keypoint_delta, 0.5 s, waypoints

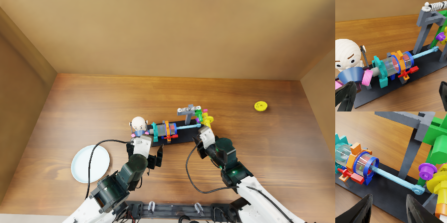R 136 738 283, -45 46 76, 83 -9 55, 39. L -68 663 224, 30 44 84, 95 -7 -31, 92. Camera 895, 0 87 49, 100 0 0

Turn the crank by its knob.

R543506471551523526577533490 L503511492509498493503490507
